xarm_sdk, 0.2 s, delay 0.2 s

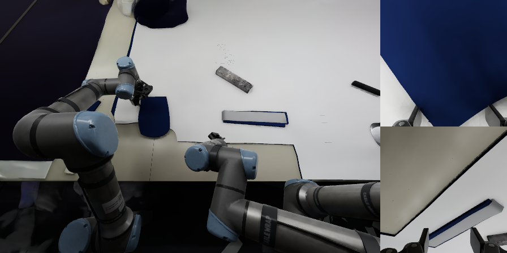R 357 -159 182, 40 -47 -78, 80 60 5, 53. L 698 313 14, -1 0 -100, -87 50 1, 78. Camera 121 1 875, 42 1 -91, 1 -100 -1
right.set_servo_cartesian([357.0, -159.1, 181.6, 176.1, 38.3, 124.4])
right.set_gripper_position(512)
left.set_servo_cartesian([697.9, 312.7, 13.9, 179.5, -0.4, -119.8])
left.set_gripper_position(756)

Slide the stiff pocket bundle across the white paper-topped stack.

right.set_servo_cartesian([272.9, -64.1, 116.4, 215.9, 43.8, 190.2])
right.set_gripper_position(387)
left.set_servo_cartesian([608.2, 245.9, 16.2, 179.8, -0.2, -119.8])
left.set_gripper_position(753)
